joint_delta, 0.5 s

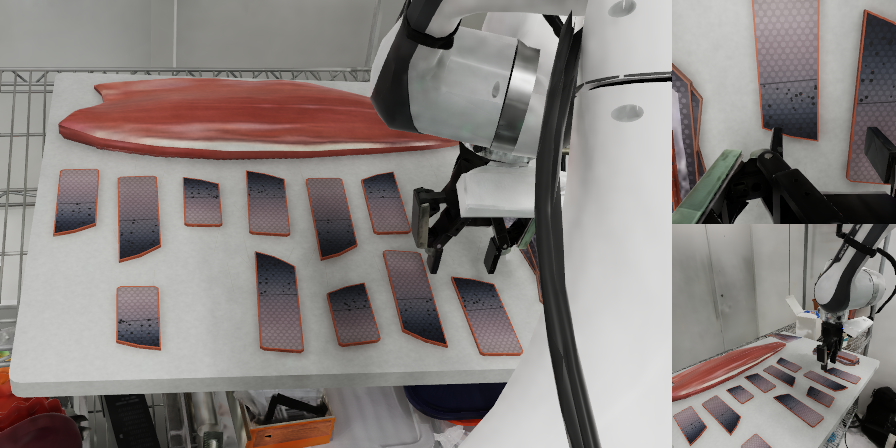R joints -6 39 -7 -111 9 150 -21, 592 -140 66, -1 1 -100, -2 100 1, 62. Camera -126 180 744, 74 -18 -64, -13 -98 13

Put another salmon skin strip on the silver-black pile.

R541465500406502569542499
